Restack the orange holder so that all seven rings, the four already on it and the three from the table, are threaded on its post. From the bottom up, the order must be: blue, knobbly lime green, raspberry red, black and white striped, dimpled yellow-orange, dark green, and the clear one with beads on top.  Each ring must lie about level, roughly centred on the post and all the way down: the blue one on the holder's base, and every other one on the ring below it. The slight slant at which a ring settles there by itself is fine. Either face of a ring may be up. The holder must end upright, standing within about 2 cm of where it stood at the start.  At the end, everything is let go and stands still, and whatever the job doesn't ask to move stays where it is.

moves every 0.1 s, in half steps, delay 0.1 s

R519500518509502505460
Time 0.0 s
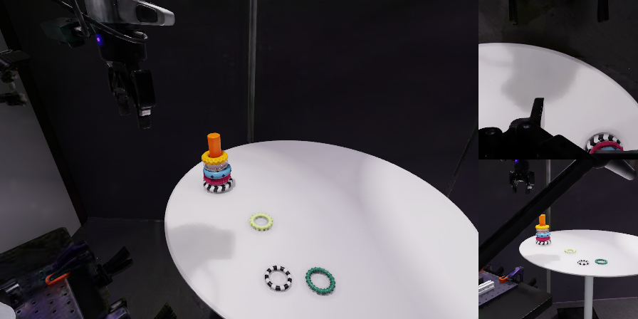C529 R452544367495600497431499573087e373453287

R541500534517504511460
R574512559529508519460
R588522573536508524460
R596534582542508526465
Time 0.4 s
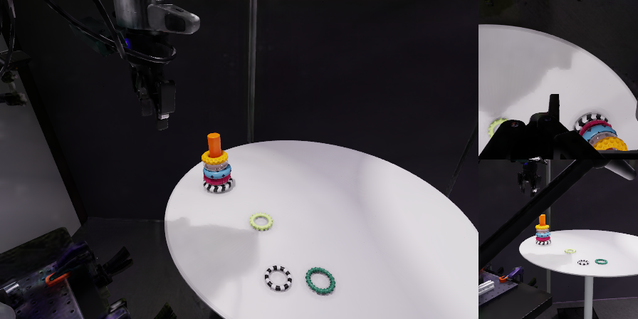C529 R462545375486598513436481574060e382451293

R594538581541510528474
R590542580539510527484
R590546580539508527493
R586552580538506529500
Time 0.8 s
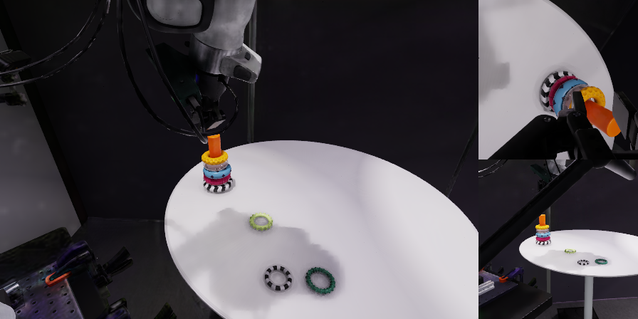C529 R481554391470586542448449569030e404452310

R584558580536506528500
R557570576528504521500
R529578572520502514500
R500558553511502506500
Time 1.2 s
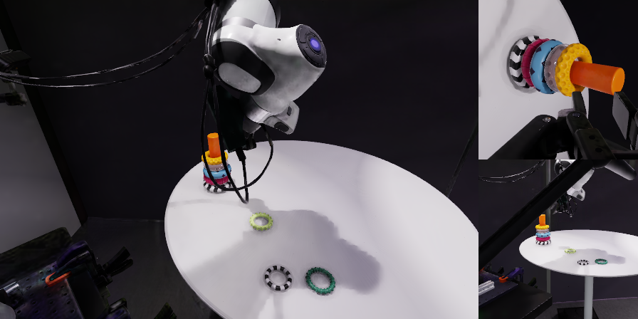C529 R495571409457566562463425555030e426463329

R497540533
R498512510
R501502504
hold
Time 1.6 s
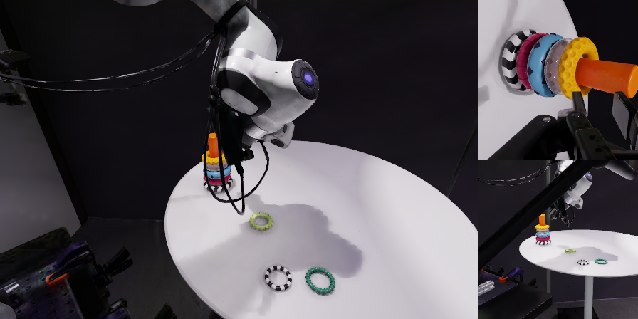C529 R494576413457565563464424554030e430467334

hold
R496520511
R492538523
R488558534
R488560538502500501500
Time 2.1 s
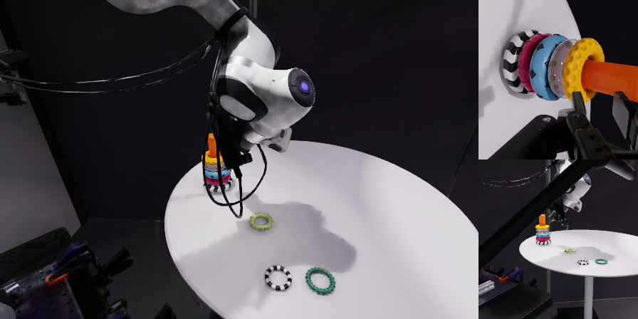C529 R493581415457565563464424554030e431469336

R488554538
R487550536
R486536531
R488524527
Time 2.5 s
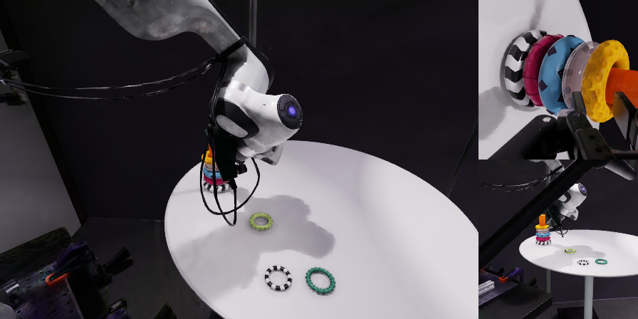C529 R489592422457564563465423553030e434474341

R491516520
R492514516
R497508509
R501502504
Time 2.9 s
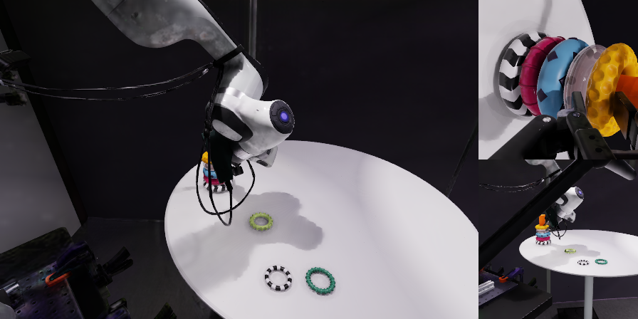C529 R487596426457564564465423553030e435476343

R501502503500500500471
R499502502500500500471
R499502502500500500474
R500504500500500500476
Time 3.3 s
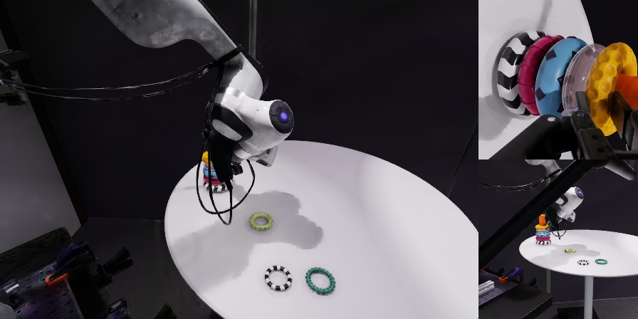C529 R487596427457564564465423553024e435476343

R500504500500500500476
R500504500500500500476
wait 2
R503482499
R503460497
R503428497
R498408495
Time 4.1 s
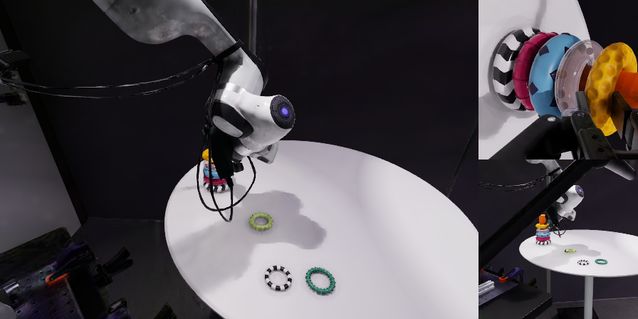C529 R488591427457564564464423553024e433474342

R496402494
R493402495
R491412467
R487422436496498499490
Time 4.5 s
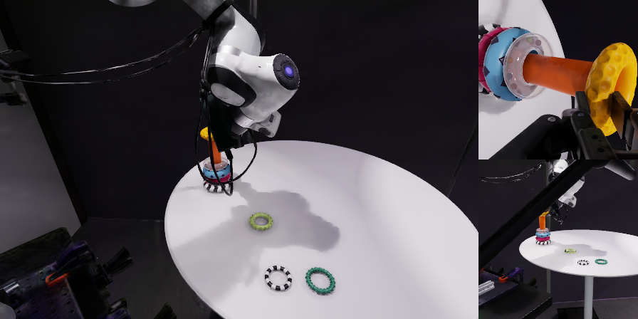C529 R488572426457564564464423553024e427466335

R488474400494498498490
R487516391495498496490
R486570403497496497490
R489584419497496497490
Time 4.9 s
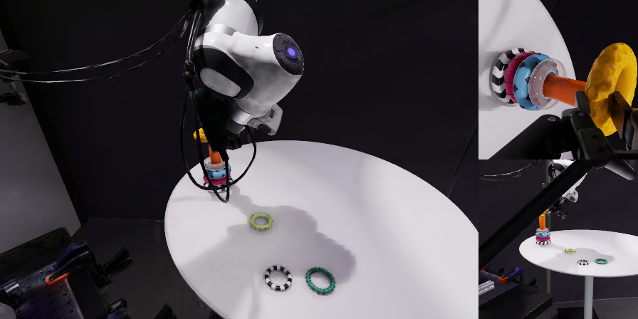C529 R486570407458567561462426555024e422460327

R493596444495496496490
R495604456495498496490
R496610471497498497490
R497610478497498497490
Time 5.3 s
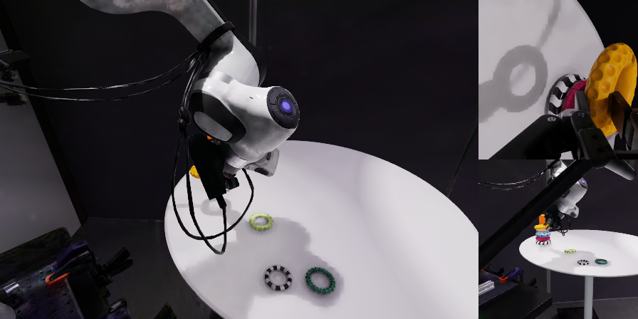C529 R484594394458571557459429557024e429465331

R500606487
R502598494
R504572501
R506548502
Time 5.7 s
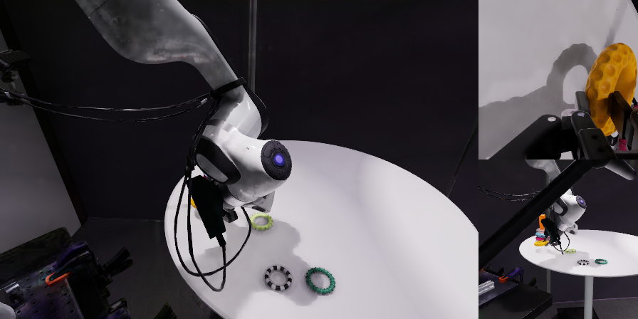C529 R483614391458572556458430558024e437473336

R505522504
R503514503
R502506501500500500514
R503502499500500500505
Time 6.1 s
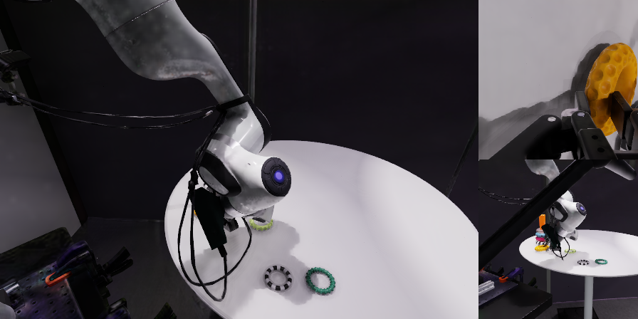C529 R484619391458571557458430558024e440477338

R503500499498498499505
hold
R501494503
R499496502
